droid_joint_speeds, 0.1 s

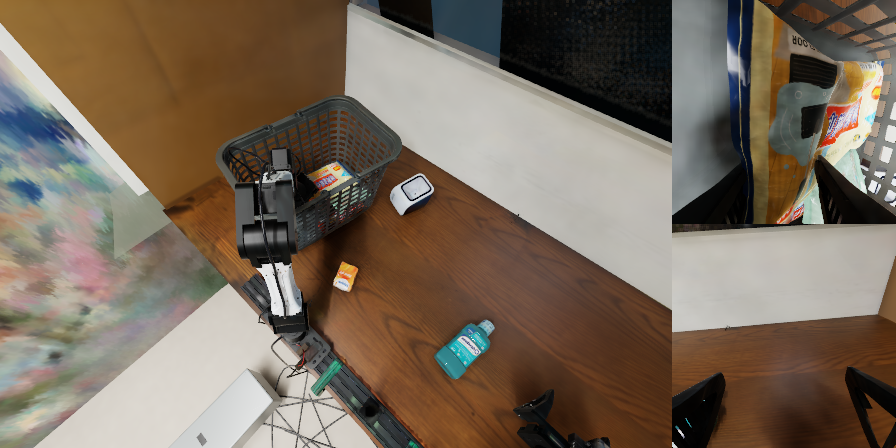R joints -7 1 1 -4 -2 2, 242 -268 181, 99 -7 -8, -7 -100 -2, 97. L joints 49 102 59 -21 23 -40, 308 511 74, 57 7 -82, 82 -13 56, 47. Camera -44 64 819, 38 36 -85, 69 -72 0

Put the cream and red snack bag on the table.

[0.00, 0.00, 0.00, 0.00, 0.00, 0.00, 0.00, -0.02, -0.13, 0.16, -0.24, 0.04, -0.04, 0.64]
